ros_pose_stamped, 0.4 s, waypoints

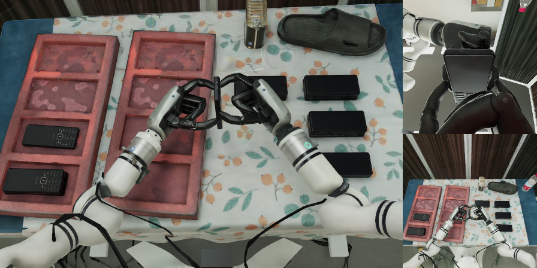R 411 -5 183, -2 87 49, 100 2 1, 54, tips -36 88 123, -51 132 138, -41 82 79, -53 83 61, -69 81 50. L 413 8 160, 0 -88 48, 100 0 1, 67, tips 36 84 124, 57 139 138, 53 77 89, 60 78 64, 75 77 52. Camera 1 -3 890, 43 5 -90, 2 -100 -4
right_pose: {position: {x: 0.4109, y: -0.0051, z: 0.1826}, orientation: {x: -0.351, y: -0.362, z: -0.608, w: 0.614}}
right_gripper: {position: 0.0538}
right_thumb: {thumb_x: -0.0365, thumb_y: 0.0876, thumb_z: 0.1235}
right_index: {index_x: -0.0509, index_y: 0.1322, index_z: 0.1377}
right_middle: {middle_x: -0.0414, middle_y: 0.0817, middle_z: 0.0787}
right_ring: {ring_x: -0.0525, ring_y: 0.0829, ring_z: 0.0609}
right_little: {little_x: -0.0686, little_y: 0.0807, little_z: 0.0495}
left_pose: {position: {x: 0.4127, y: 0.0084, z: 0.1600}, orientation: {x: 0.361, y: 0.358, z: -0.607, w: 0.610}}
left_gripper: {position: 0.0675}
left_thumb: {thumb_x: 0.0358, thumb_y: 0.0838, thumb_z: 0.1241}
left_index: {index_x: 0.0573, index_y: 0.1387, index_z: 0.1382}
left_middle: {middle_x: 0.0530, middle_y: 0.0772, middle_z: 0.0892}
left_ring: {ring_x: 0.0597, ring_y: 0.0779, ring_z: 0.0643}
left_little: {little_x: 0.0747, little_y: 0.0768, little_z: 0.0519}

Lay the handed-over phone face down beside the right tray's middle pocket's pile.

right_pose: {position: {x: 0.4206, y: -0.0533, z: 0.1505}, orientation: {x: -0.479, y: -0.486, z: -0.515, w: 0.519}}
right_gripper: {position: 0.0377}
left_pose: {position: {x: 0.4124, y: 0.1159, z: 0.1444}, orientation: {x: 0.483, y: 0.471, z: -0.523, w: 0.522}}
left_gripper: {position: 0.0755}
left_thumb: {thumb_x: 0.0358, thumb_y: 0.0839, thumb_z: 0.1240}
left_index: {index_x: 0.0573, index_y: 0.1382, index_z: 0.1382}
